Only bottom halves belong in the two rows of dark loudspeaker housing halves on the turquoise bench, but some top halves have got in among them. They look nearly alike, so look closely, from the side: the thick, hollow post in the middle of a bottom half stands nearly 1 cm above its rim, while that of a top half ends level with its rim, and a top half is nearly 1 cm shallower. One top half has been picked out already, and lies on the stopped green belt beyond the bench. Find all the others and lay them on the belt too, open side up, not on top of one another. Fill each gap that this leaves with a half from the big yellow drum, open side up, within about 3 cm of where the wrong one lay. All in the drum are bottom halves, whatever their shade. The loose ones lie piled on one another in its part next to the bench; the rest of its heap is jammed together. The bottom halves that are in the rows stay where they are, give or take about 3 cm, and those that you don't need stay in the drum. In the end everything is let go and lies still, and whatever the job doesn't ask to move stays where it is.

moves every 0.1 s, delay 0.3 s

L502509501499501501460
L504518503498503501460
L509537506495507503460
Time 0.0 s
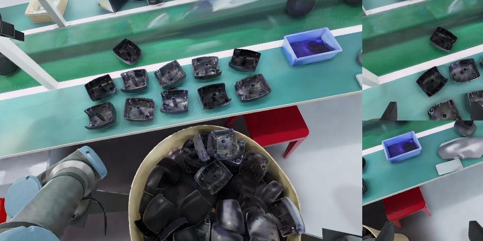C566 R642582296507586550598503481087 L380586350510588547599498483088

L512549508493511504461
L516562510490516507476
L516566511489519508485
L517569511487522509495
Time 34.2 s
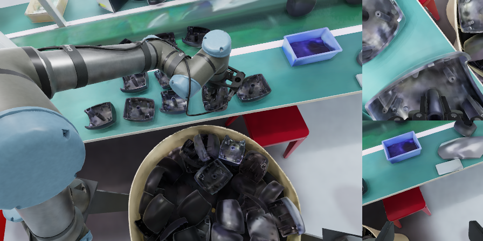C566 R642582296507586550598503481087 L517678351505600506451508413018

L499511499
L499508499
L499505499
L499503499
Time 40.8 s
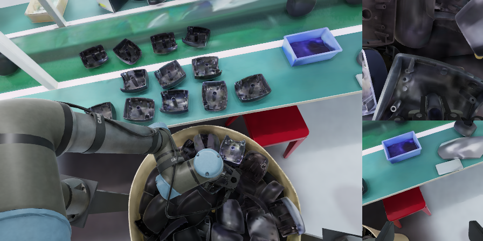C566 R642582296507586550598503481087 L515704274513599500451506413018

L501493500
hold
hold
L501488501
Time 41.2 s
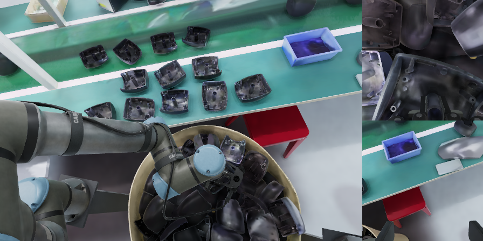C566 R642582296507586550598503481087 L515699274513599500451506413018

L501478502500499499490
L505458512500497499490
L507447522500496499490
L513442539500494499490
L516447549500494498490
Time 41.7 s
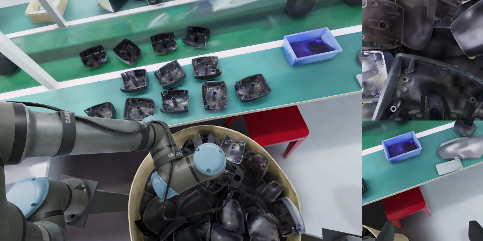C566 R642582296507586550598503481087 L516689276513599500453507412018

L520457561500493498490
L521463565500493498490
L522473570499492498490
L522478571499491498490
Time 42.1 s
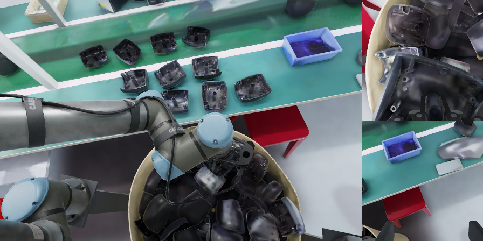C566 R642582296507586550598503481087 L522671295515599502460508409018

L522484573499491498490
L523486572500491498490
L523488573499491498490
L523488573499491498490
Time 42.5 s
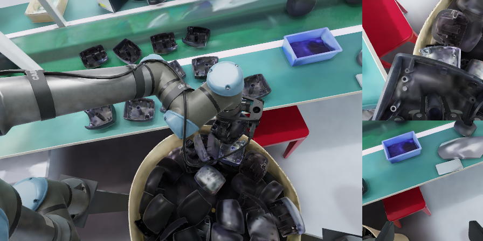C566 R642582296507586550598503481087 L529663317517598503469508405018

L522489573499491498490
L522490573500491498490
L523492573500491498490
L523495574499491498490
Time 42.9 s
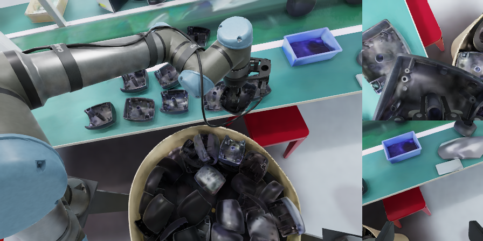C566 R642582296507586550598503481087 L538658344519598504480508402018

L523503574499492498490
L522509574499492498490
L520524566500493498490
L518534559500493499490
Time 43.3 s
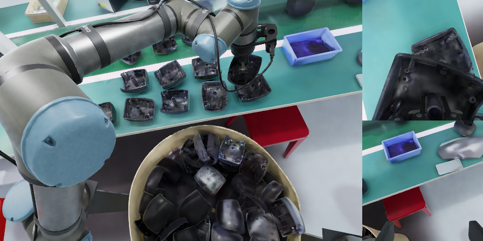C566 R642582296507586550598503481087 L548656374522597506493508401018

L513544541499495499490
L508545529499496500490
L503540513
L502532507
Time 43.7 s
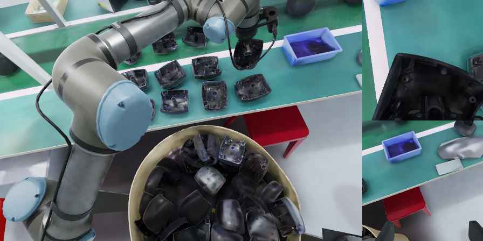C566 R642582296507586550598503481087 L554666393523597508500508400018

L500523502
L499519501
L499514501
L499512501
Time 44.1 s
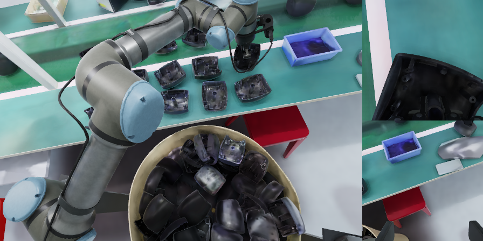C566 R642582296507586550598503481087 L555678396523597508502507400018

L499508500
L499504500
L499502500
hold
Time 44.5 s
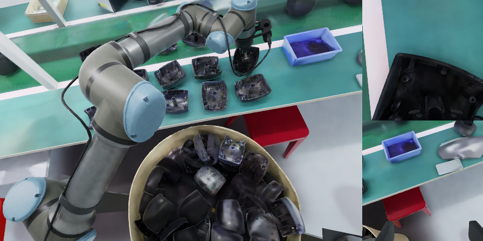C566 R642582296507586550598503481087 L555681396523597508502507400018

hold
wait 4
L500501500500500499527
L499501500500500499527
L499501500500500500527
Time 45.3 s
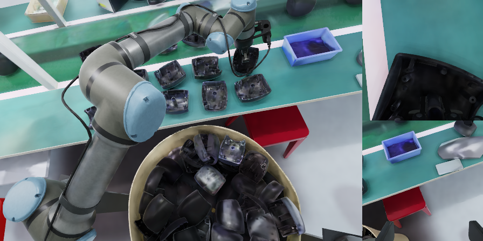C566 R642582296507586550598503481087 L555681396523597507502507400018

L500498500500500500518
L499491500500500500505
L498487498
L494475498
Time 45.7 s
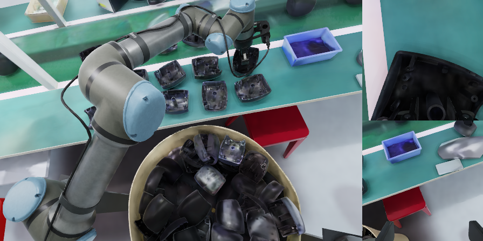C566 R642582296507586550598503481087 L555682396523597507502507400045

L492467498
L491472490500498500500
L492482481
L490491462498496500500
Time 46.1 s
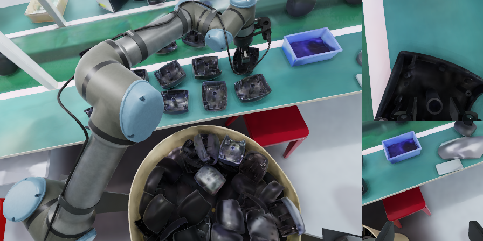C566 R642582296507586550598503481087 L553675396523597507502507400044

L489492447497495499500
L486494434496492499500
L485496431496491500500
L484497429496490500500
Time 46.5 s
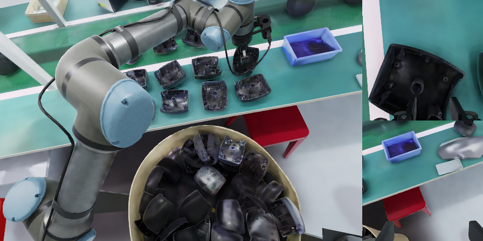C566 R642582296507586550598503481087 L549670381523597506508504400044

L485497429495490500500
L485498428495490499500
L485498428495490499500
L484502428495489500500
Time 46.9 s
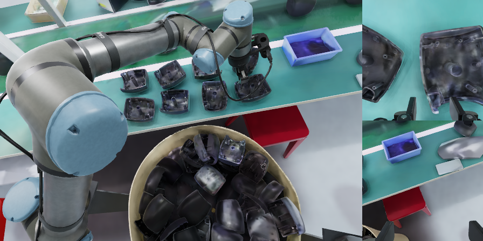C566 R642582296507586550598503481087 L543670358522598503519499402044

L485504429495489500500
L486511430495489500500
L486516431495490499500
L488528440495491500500
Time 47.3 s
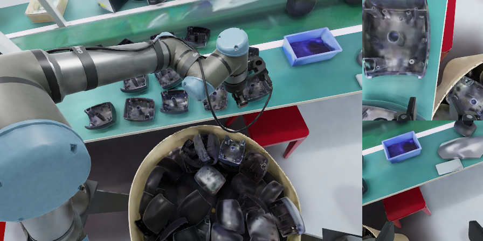C566 R642582296507586550598503481087 L537672329522598499533492406044

L490536447496492500500
L494546466497493500500
L497553478497494500500
L500544492498497500500
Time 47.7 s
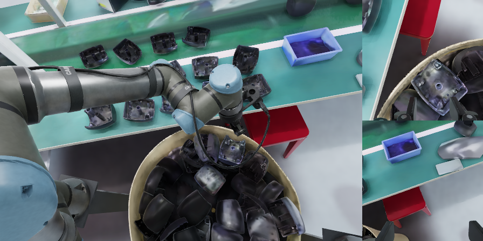C566 R642582296507586550598503481087 L533680310522597496543487411044

L501533495498498500500
L500515499
L500507499
hold
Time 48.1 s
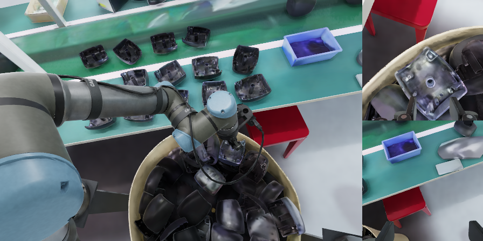C566 R642582296507586550598503481087 L532695305522597495547485413044

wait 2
L501509499
L503517499
L506531498
L509539497499500500500
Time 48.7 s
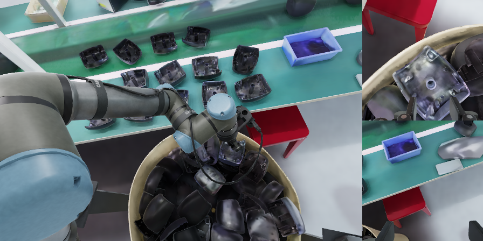C566 R642582296507586550598503481087 L532699304522597495548484414044

L509539497
L508533497
L506523498
L505519498
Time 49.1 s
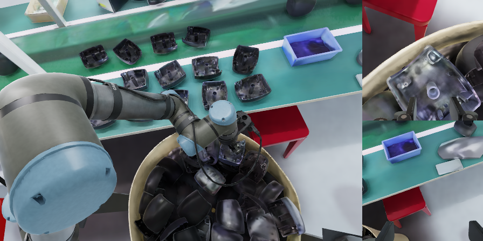C566 R642582296507586550598503481087 L535710304522597494548483414044

L503513499
L503511499
L502506500
L501503499
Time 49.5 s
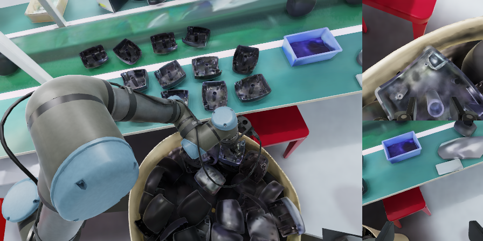C566 R642582296507586550598503481087 L536718303522597494548483414044

hold
hold
L500500500500500500460
L500500500500500500460
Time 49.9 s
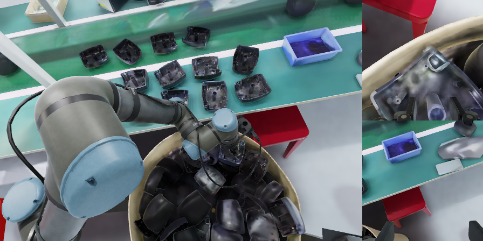C566 R642582296507586550598503481087 L537719303522597494548483414044

L500500500500500500460
L500500500500500500472
L500496501500500500481
L500492501500500500481
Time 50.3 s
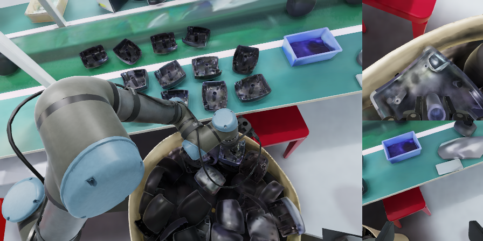C566 R642582296507586550598503481087 L537719303523597493548483414019

L500483501500500500481
L500477502
L500466503
L499459503
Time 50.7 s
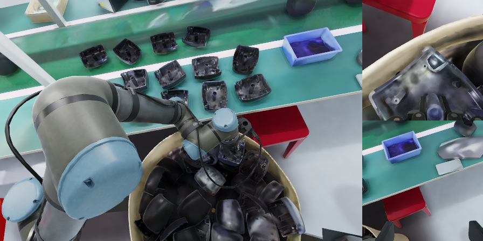C566 R642582296507586550598503481087 L537717303522597493548483414019

L500461503
L500470503
L501485502
L501492501
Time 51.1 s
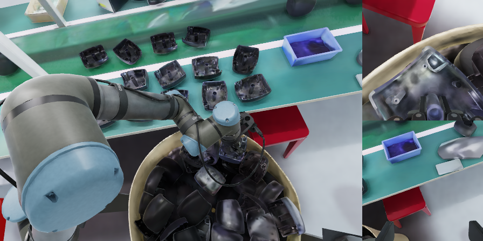C566 R642582296507586550598503481087 L536704303522597493548483414019

L502498501
L501498500
L501498500
hold
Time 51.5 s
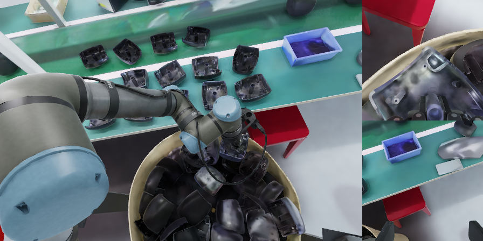C566 R642582296507586550598503481087 L536700304522597493548483414019

hold
L500488500
L500478501
L496457503
L493444505501499501490
L482434509
L474434513
L460441519501498500490
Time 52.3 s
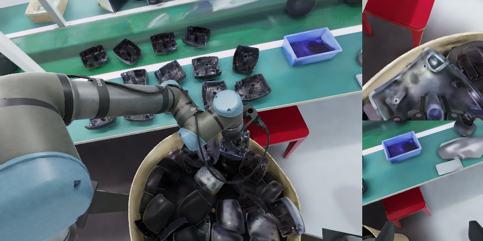C566 R642582296507586550598503481087 L535688304522597493548483414019

L453448521
L443461526502497501490
L439469528
L434481531502498501490
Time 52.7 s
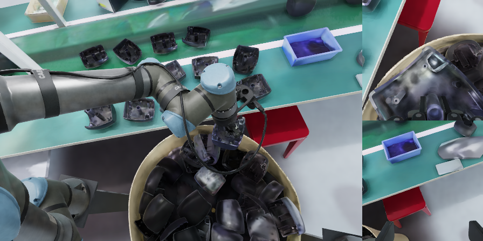C566 R642582296507586550598503481087 L520664311522598496551485415019

L433487531501498501490
L431494531501497501490
L430497531501497501490
L430500531502498501490
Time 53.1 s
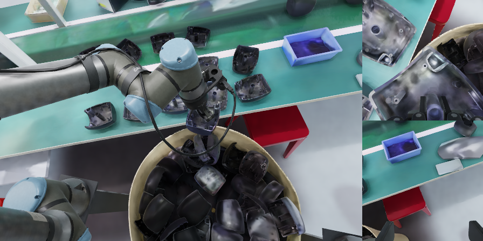C566 R642582296507586550598503481087 L500657321521598498553487416019

L431501531502498501490
L431501532502498502490
L431500532501497502490
L431500532501497501490
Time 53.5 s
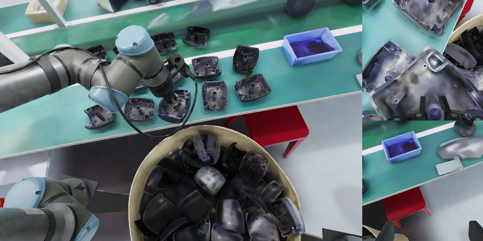C566 R642582296507586550598503481087 L471656334519598501556490418019

L430500531501497501490
L431501531
L431501530501498501490
L431503531501498501490
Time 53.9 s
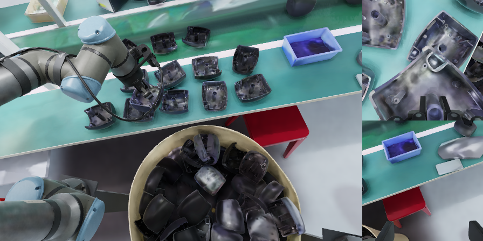C566 R642582296507586550598503481087 L449656345518598503558492419019

L431504530502498501490
L431509531
L431513531501498501490
L436523529
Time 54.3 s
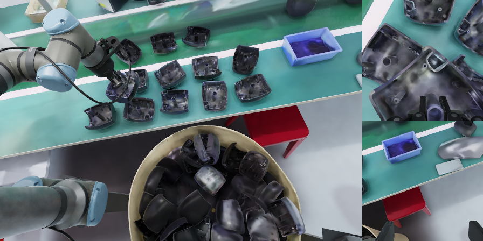C566 R642582296507586550598503481087 L424657356517599505560494421019

L439529528501498501490
L454536521
L468538514
L485534506
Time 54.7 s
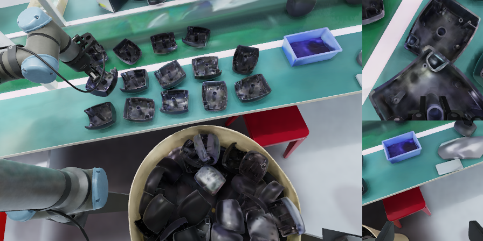C566 R642582296507586550598503481087 L400664367515599506562495422019

L491529503
L497521500
L499518500
L500512500
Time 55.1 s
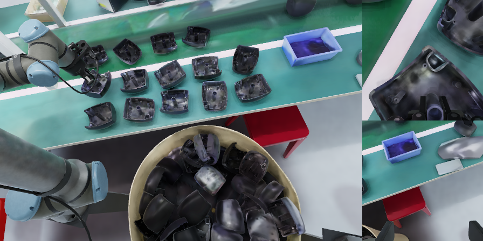C566 R642582296507586550598503481087 L392677371515599507562496422019

L500510500
L500505499
L500503499
hold
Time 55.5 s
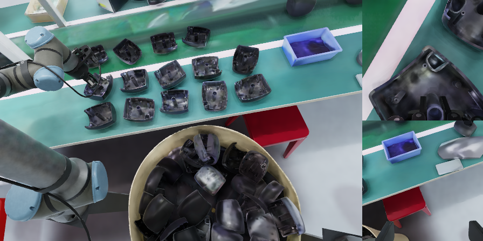C566 R642582296507586550598503481087 L391681371515599507562496422019

hold
hold
L500501500500499500531
L500501500500499500531
L500500500500499500531
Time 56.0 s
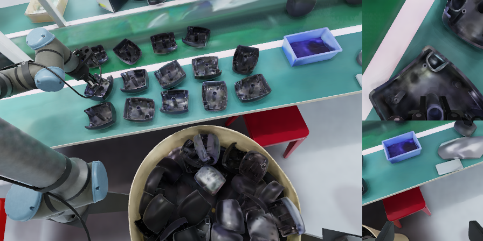C566 R642582296507586550598503481087 L391681371515599507562496422019

L500500500500500500523
L499494499500500500510
L498487499
L496472499
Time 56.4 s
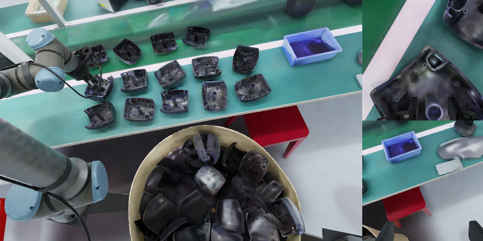C566 R642582296507586550598503481087 L391681371515599507563496422050

L495462499
L496446500
L498437500
L501434502
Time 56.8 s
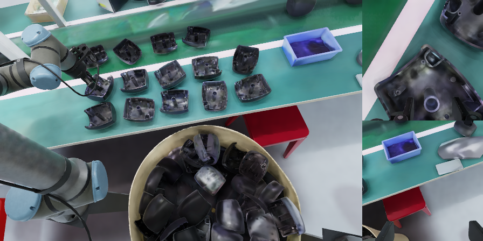C566 R642582296507586550598503481087 L390673371515599507563495422050

L504438503
L505454503
L505467503
L502485501
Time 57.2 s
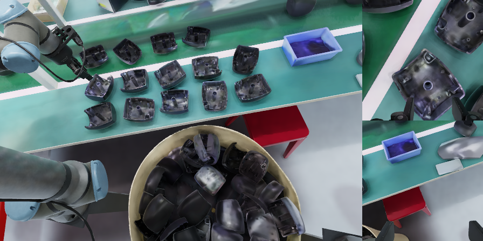C566 R642582296507586550598503481087 L390651371515599507563495422050

L501493501
hold
hold
hold
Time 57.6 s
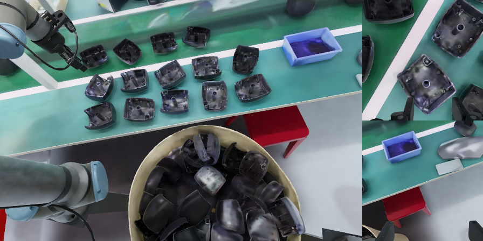C566 R642582296507586550598503481087 L391643371515599507563496422050

hold
hold
hold
hold
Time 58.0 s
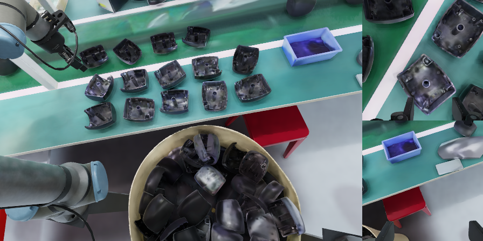C566 R642582296507586550598503481087 L391643371515599507563496422050

hold
hold
hold
hold
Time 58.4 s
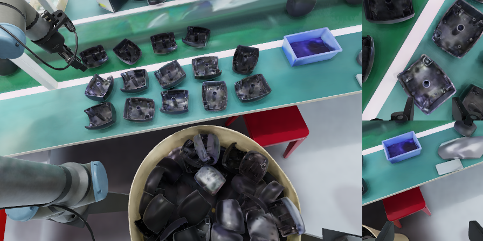C566 R642582296507586550598503481087 L391643371515599507563496422050

hold
hold
hold
hold
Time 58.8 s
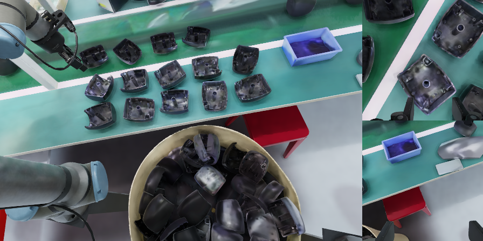C566 R642582296507586550598503481087 L391643371515599507563496422050

done
